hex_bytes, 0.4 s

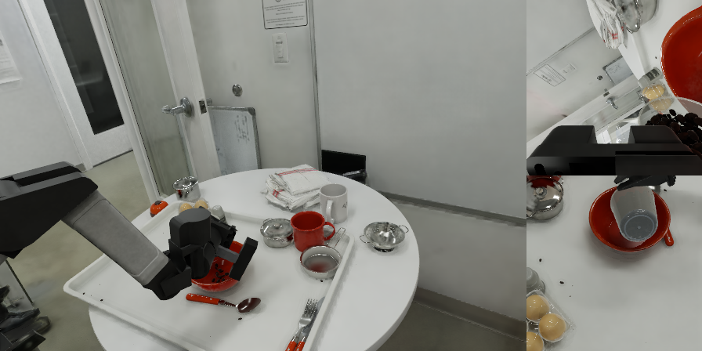R -204 396 652, 6 14 99, -54 84 -9, 8. Camera 587, -6 44 89, 99 13 0

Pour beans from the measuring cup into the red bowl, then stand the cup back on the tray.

7F77FC8038008037F1FFF
